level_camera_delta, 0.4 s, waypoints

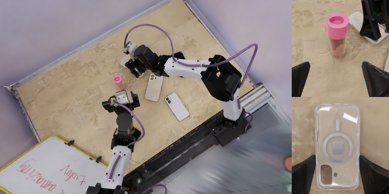R -53 811 338, -59 70 39, 58 3 82, 75. L -116 726 154, -25 28 93, 97 0 26, 90. Camera 837, 0 98 20, 100 0 0

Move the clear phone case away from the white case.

R501499499500501500515 L493524535500500500500
